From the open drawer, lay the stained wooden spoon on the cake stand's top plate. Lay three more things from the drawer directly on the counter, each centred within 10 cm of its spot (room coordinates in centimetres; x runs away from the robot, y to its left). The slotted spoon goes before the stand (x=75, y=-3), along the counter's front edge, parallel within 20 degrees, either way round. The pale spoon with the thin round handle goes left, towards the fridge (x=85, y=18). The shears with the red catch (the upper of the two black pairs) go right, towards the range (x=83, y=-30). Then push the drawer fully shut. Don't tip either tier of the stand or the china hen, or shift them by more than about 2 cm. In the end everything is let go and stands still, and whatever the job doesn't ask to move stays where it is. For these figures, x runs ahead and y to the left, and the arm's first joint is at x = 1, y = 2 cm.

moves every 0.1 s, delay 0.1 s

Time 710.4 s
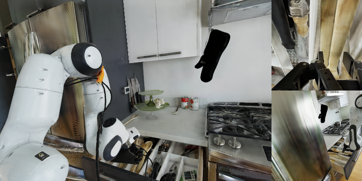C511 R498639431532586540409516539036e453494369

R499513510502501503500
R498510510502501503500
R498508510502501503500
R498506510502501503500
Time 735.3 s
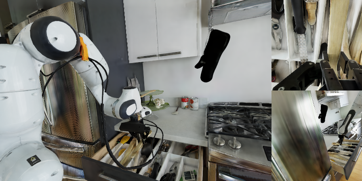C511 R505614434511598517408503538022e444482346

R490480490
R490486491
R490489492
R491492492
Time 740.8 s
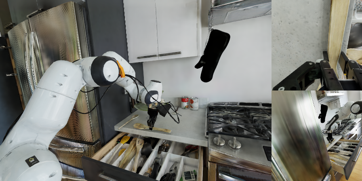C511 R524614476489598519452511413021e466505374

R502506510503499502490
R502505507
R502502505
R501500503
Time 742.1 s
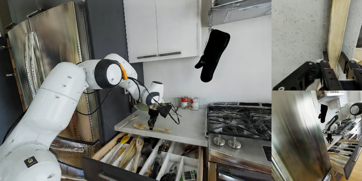C511 R524615479487597521453513413021e468507375

R499500499499500499513
R500500498499500499506
hold
R501500498
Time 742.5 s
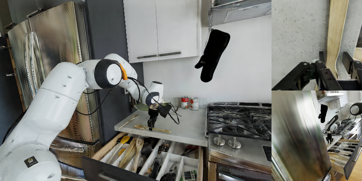C511 R524615479487597521453513412035e468507375

R501500498
R501500498
R501500498
R501500497
R502500497
R501489490
R500478483
R494466474499503501500
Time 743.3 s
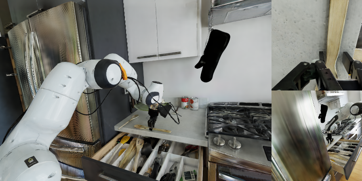C511 R525615478488597521454513412035e467506375

R488457465499505501500
R477460459498511503513
R468466455497516504513
R466476453497521504511
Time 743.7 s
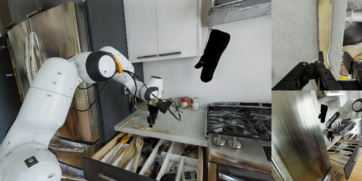C511 R524606472490597521448513416041e463499369

R468485452497524503500
R476493453498526500500
R483499454499527499500
R490503454499527497500
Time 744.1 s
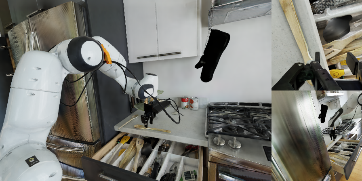C511 R518602460493598520429509430048e456491361

R495505454499526497500
R499506455499526496500
R501506456499526496500
R503507457499527496500
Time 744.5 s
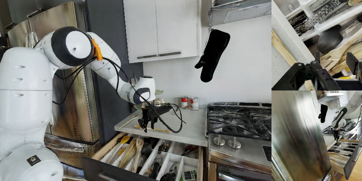C511 R518605448501598519413511451048e451486354

R504507458499527496500
R506508458498526496500
R506508459498526496500
R507509460498526497500
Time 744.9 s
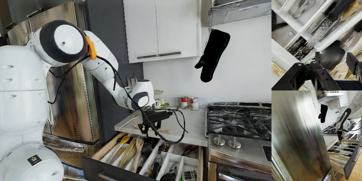C511 R521609436510598515404513476048e449484350

R507509461498526497500
R508510461498526497500
R509511461498526497500
R509514461498526497500
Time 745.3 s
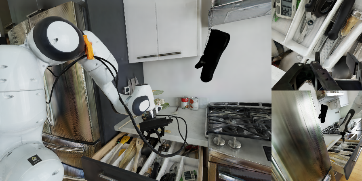C511 R525613424516598508401516501048e449483347

R509515461498526497500
R509517464498525497500
R509517469498522498500
R508514478498516498500
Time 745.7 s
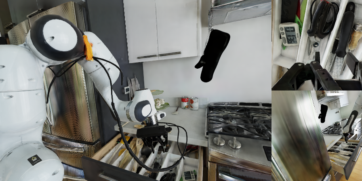C511 R528618412520598500405519526048e450483346

R508514484498513498500
R508515487499510498500
R507515489499509498500
R506512492499506499500
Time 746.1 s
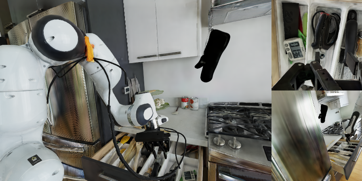C511 R529622406521598496410521538048e451484347

R506511495499505499500
R506509497499504499500
R506509497499504498500
R506509497499503498500
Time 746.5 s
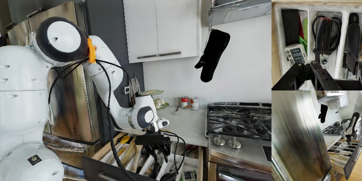C511 R529625403521598494412521542048e452484348

R506510497499503498500
R506510497499503499500
R505507498
R505505499
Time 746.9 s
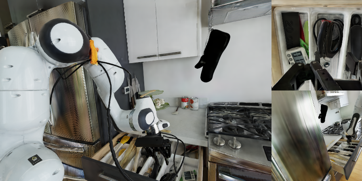C511 R530627402521597492413523544048e453485350

R505503501
R505502501
R505501502
R505501502
R504501501
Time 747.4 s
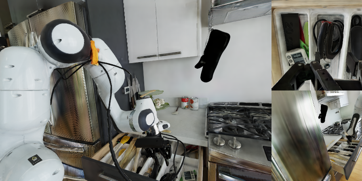C511 R530628402521597492414523545048e453485350

R504501501
R504501501
R503500502
R503500502
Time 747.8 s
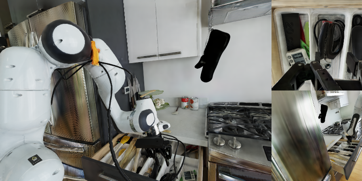C511 R531628402522597492414523545048e454486350

hold
hold
hold
hold
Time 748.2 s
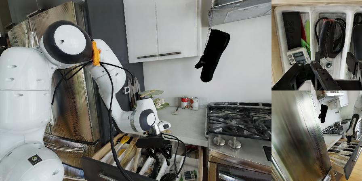C511 R531628402522597492414523545048e455486352

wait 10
R502512498
R506525497
R509537497
R513542497
R514536498
R514531499
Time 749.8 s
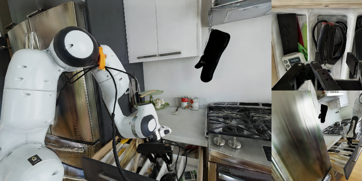C511 R532637401521597491413523545048e458489356

R513525500
R512521501
R510515501
R509513500
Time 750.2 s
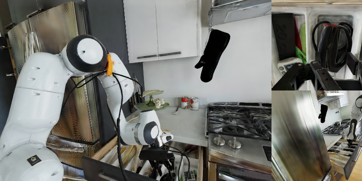C511 R534644401521597490413523544048e462493361

R508511500
R508511500
R508512500
R508512500
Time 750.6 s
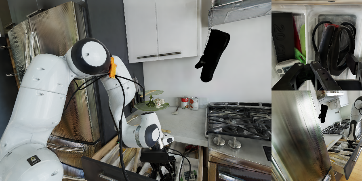C511 R535647400521597490413523544048e464495363

R507512500
R506510500
R505508501
R504506501
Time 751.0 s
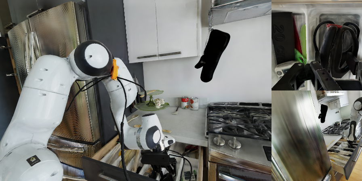C511 R536649400522597490413524544048e465497364

R503504501
R503503501
R503503501
R503502501
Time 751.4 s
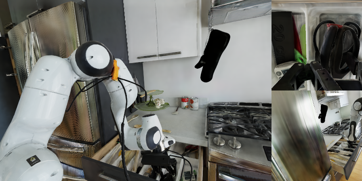C511 R536649400522597491414524544048e466497365

R502502500
hold
hold
hold
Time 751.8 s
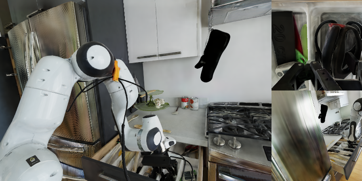C511 R537650400522597492414524545048e466498365

hold
hold
hold
R499500500500499500460
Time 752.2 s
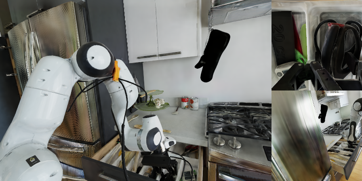C511 R537650400522597492414523546048e466498365

R500500500500499500460
R499500499500499500460
R498501499500499501460
R498501499500499501460
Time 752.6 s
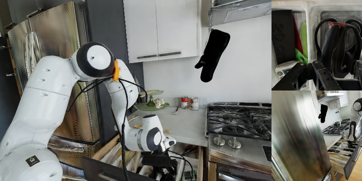C511 R537650401522597492414523546042e466498365

R498501499500499500460
R498501499
R498501499
R498501499
R498501499
R497496498
R497491498
R495476498
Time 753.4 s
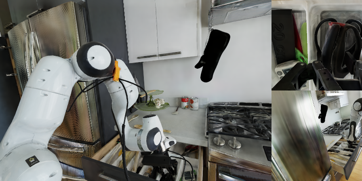C511 R537650401522597492414523545042e466497364

R493461498
R492446499
R492433499500501501490
R493430500
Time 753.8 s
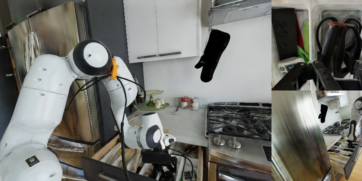C511 R537645401522597493413523544042e464495362

R494431500500502503490
R494440500501502503490
R494447500501501504490
R495456499501501503490
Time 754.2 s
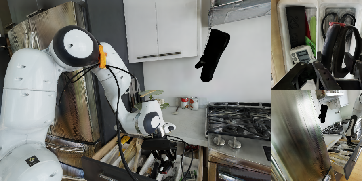C511 R537630403521598493413522545042e458488354

R496461499501501503490
R498468498501502503490
R499472498501502503490
R499477498
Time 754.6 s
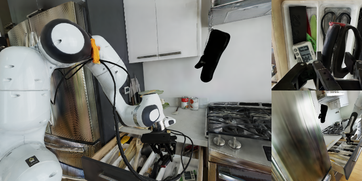C511 R536623403519598494413519545042e454485349

R500480499
R500482499
R500483499
R500483499
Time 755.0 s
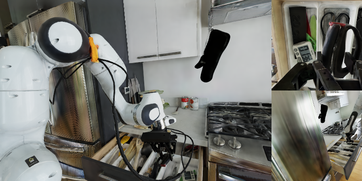C511 R536622403518598495412518545042e453485348

R501483499
R501484499
R501488499
R500494499
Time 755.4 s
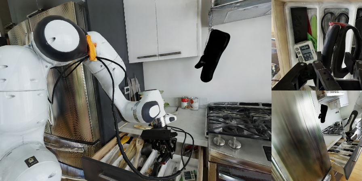C511 R536618403517598495413518546042e452484347

hold
R499503500
R499505500
R500504500
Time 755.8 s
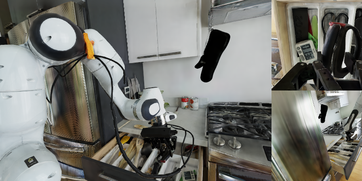C511 R536616403517598495413518546042e451483345

R500504500
R500504500
R503489503501500500490
R506473507503500501490
R513457516505500503490
R520444523507500504490
R526448529507499504490
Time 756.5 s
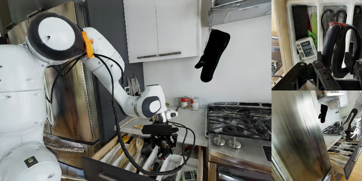C511 R538612405515599497413514547042e451483345

R529458532507499504490
R532476534506499504490
R535490537505500504490
R539501539503500504490
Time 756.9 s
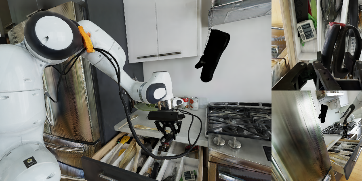C511 R544598414510599506412506547042e451483345

R541507541502500504490
R543508542502500503490
R544508542503500503490
R544506542503500503490
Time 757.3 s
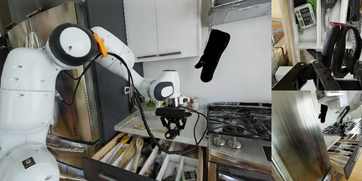C511 R553599424506599510412501548042e459488353

R544505542503500503490
R544504542503500503490
R544505543503500503490
R544505543503501503490
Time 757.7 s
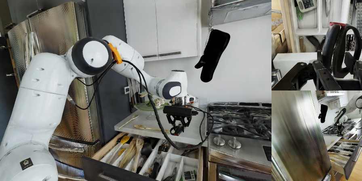C511 R562600435503599514412496548042e467496360

R545506543503501502490
R545508543503501502490
R544509543503500502490
R540517540503501502490
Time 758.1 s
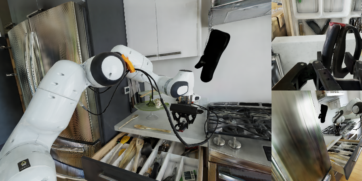C511 R572600446500598518413491548042e476506367

R536522535
R529522527
R522523521501501501490
R517521517
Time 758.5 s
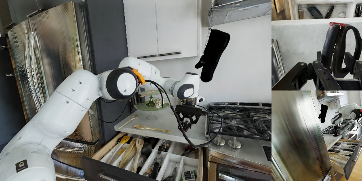C511 R579605455498598520412488547042e484519371

R513519513
R511514510
R508513508
R506511507
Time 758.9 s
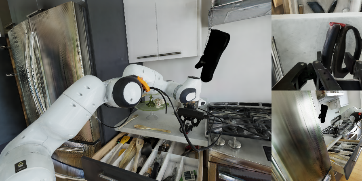C511 R582611457497598521412487547042e487526373

R505511506
R505511506
R505509505
R505509505
